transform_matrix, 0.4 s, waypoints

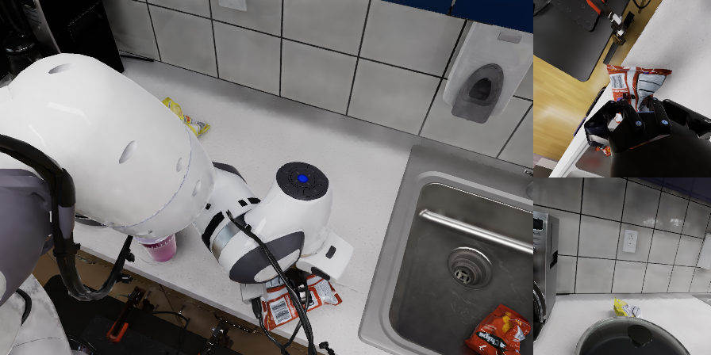R 320 -226 85, 0 -1 -100, 83 56 -1, 41. Camera -6 -304 873, 56 23 -80, 38 -93 0
matrix: -0.560 0.828 -0.001 0.320 0.828 0.560 -0.011 -0.226 -0.009 -0.007 -1.000 0.085; gripper: 0.041

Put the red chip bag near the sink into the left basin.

matrix: -0.575 0.818 -0.003 0.326 0.818 0.575 0.000 -0.237 0.002 -0.002 -1.000 0.108
